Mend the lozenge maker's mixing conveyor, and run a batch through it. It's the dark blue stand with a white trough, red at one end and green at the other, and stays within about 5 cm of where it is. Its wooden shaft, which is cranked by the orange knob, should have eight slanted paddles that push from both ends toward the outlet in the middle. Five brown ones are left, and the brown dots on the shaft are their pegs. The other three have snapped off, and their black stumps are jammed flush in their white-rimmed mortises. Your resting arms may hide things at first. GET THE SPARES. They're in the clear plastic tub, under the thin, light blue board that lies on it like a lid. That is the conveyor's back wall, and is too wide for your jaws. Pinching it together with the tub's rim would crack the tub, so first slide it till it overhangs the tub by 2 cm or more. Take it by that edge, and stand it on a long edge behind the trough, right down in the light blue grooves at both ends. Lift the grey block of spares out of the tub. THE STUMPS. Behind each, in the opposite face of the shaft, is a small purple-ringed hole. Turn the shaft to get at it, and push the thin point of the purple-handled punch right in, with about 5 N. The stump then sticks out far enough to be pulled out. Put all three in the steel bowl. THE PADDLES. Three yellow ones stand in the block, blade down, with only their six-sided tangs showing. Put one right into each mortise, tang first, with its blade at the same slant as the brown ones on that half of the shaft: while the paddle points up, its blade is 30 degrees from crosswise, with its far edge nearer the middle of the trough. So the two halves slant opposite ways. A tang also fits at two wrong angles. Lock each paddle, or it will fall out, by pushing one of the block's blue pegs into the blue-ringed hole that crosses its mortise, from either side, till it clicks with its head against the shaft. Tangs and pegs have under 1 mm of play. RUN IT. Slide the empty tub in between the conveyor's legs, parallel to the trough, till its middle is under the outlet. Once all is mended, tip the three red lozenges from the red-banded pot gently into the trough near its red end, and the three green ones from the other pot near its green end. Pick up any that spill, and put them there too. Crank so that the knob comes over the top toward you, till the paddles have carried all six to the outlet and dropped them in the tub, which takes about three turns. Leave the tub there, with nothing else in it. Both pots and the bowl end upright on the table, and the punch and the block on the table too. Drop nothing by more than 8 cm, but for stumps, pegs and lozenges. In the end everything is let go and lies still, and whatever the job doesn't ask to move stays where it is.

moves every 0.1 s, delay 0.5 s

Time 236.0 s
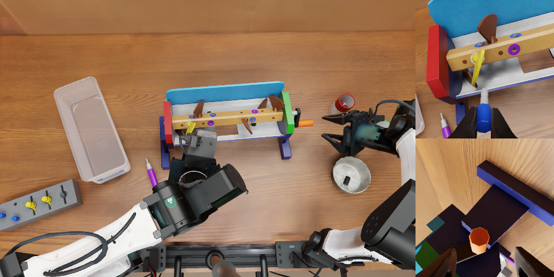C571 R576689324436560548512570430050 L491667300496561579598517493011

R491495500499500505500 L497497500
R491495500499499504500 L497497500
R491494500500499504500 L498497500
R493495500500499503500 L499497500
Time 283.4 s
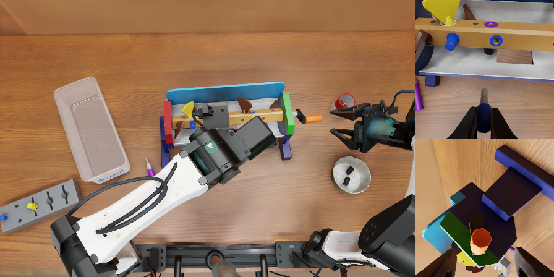C571 R577674321435560547516571432050 L505665303493587550599502512011

R492490499 L503485513508498496490
R493490499 L500482507506499497490
R493490499 L500483504506499497490
R493491499 L500483504505499497490
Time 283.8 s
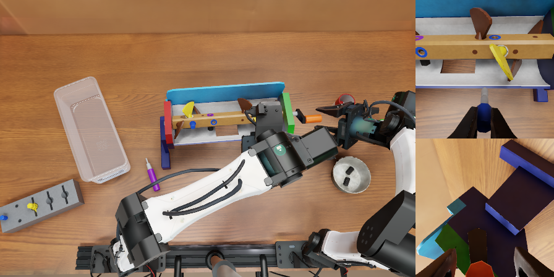C571 R570680326433556548508570429050 L529666307492580559600504508011

R495494500 L500483504505499497490
R497497500 L501484503505499497490
L500488501503500498490
L500492500
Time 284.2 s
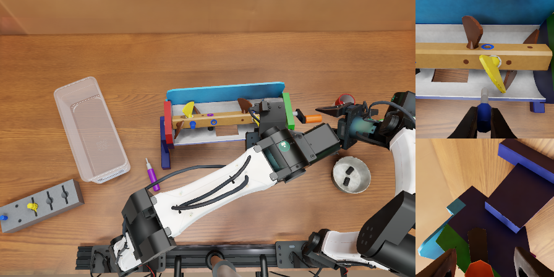C571 R570679325433556548507570429050 L529666310492579561600503509011

L500493499
L500494498
L500494498
L500495498
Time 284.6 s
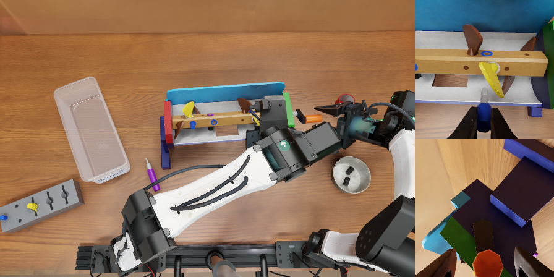C571 R568677325431554549507571430050 L529664311492577563599502510011

L500495499
L500497499
hold
hold
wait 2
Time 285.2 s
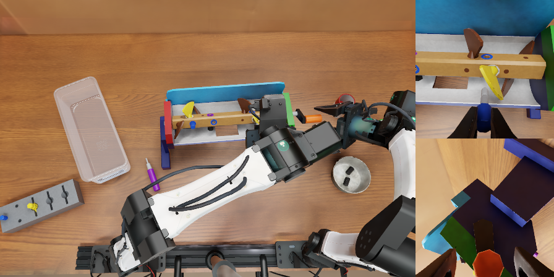C571 R568677325431554549507571430050 L529662311493576564599501510011

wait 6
R501500500500500500463
R500500500500500500463
R500500500500500500482
R500500500500500500492
R500500500500500500492
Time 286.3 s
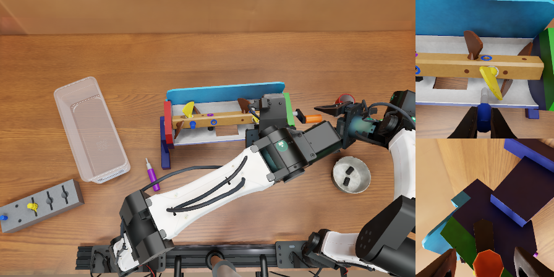C571 R568677325431554549507571430050 L529662311493576564599500510011

R500500500500500500492
hold
hold
R502492510
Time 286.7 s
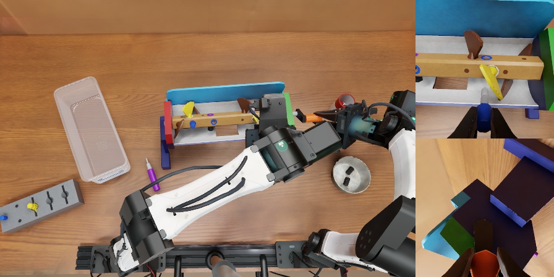C571 R568677325432554549507571430021 L529662311493576564599500510011

R504484520501500499490
R503482529
R502484534503500499490
R502491534504500499490
R502495533504500499490
R503496526
R503498522
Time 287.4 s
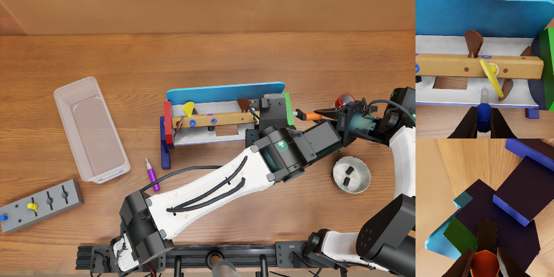C571 R568676327432555548507570429021 L529662311493576564599500510011

R503499521503501499490
R503500521
R503500519
R504497515
